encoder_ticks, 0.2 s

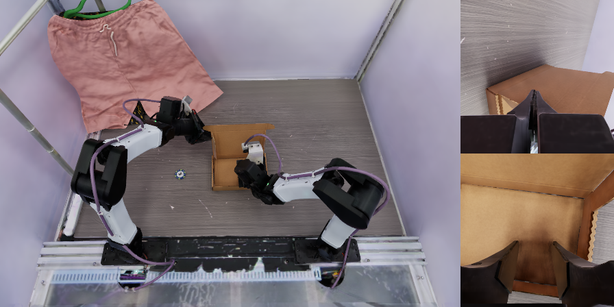R joints 52 94 35 12 32 30, 272 -72 21, 77 14 -62, 16 -99 -1, 44. L joints -19 103 64 -5 31 -48, 379 58 114, 42 -69 -60, 7 -63 77, 0. Camera -170 -9 944, 50 0 -87, -1 -100 -1
2642,3122,2450,2186,2416,2394,44,1831,3219,2774,1993,2396,1503,0

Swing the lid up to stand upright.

2639,3135,2440,2161,2398,2398,45,1824,3177,2734,1992,2395,1495,0
